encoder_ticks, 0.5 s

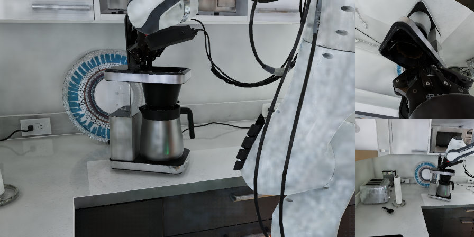R joints -26 -13 11 -121 -13 144 3, 603 -183 357, 50 -31 -81, 25 95 -21, 18. Camera -197 557 464, 65 -72 -25, -74 -67 0
1751,1905,2169,666,1905,3687,2087,18

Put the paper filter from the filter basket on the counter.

1745,1914,2179,647,1889,3710,2111,18
